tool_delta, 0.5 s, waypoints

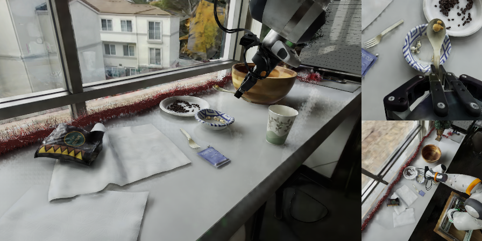R 211 247 715, -43 88 18, 34 -2 94, 10. Camera 384, 2 45 89, 100 -3 0

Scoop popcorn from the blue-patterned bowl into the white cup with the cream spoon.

R428494424511492481490
